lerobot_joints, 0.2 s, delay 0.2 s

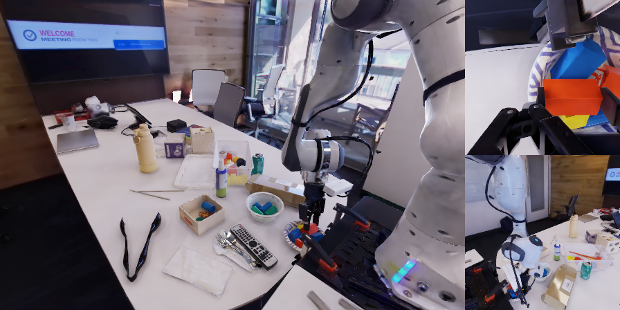R joints -17 38 0 -148 31 165 -47, 283 -94 59, -25 22 -94, 6 97 21, 59. Camera 33 536 657, 65 -61 -46, -67 -74 2
{"j1.pos": -17.2, "j2.pos": 37.8, "j3.pos": -0.4, "j4.pos": -147.5, "j5.pos": 30.5, "j6.pos": 165.1, "j7.pos": -47.2, "grip.pos": 67}

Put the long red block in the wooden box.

{"j1.pos": -15.2, "j2.pos": 31.5, "j3.pos": -2.1, "j4.pos": -150.9, "j5.pos": 30.0, "j6.pos": 162.9, "j7.pos": -45.0, "grip.pos": 22}
